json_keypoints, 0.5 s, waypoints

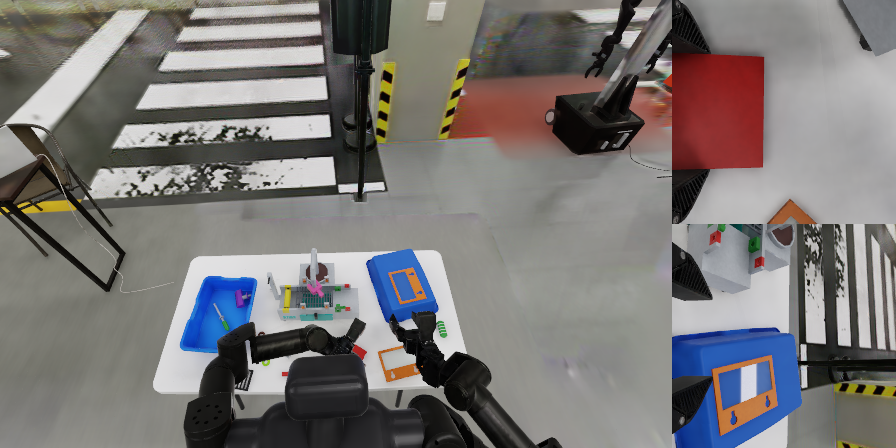R 377 -264 237, 83 10 -54, 8 -99 -6, 64. L 321 -81 -1, 21 -16 -96, -58 -81 0, 89. Camera -77 -35 1304, 64 -1 -77, -5 -100 -2
{"right": {"points": [277.3, -276.1, 302.6, 373.7, -221.9, 240.0, 380.7, -305.2, 234.7]}, "left": {"points": [295.1, -61.8, 114.9, 288.6, -125.0, -0.6, 352.4, -36.4, -1.0]}}

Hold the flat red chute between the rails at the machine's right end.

{"right": {"points": [277.3, -276.2, 302.8, 373.7, -222.4, 240.2, 380.7, -304.8, 234.9]}, "left": {"points": [295.0, -60.8, 114.9, 300.7, -107.3, -0.7, 340.3, -52.1, -1.0]}}
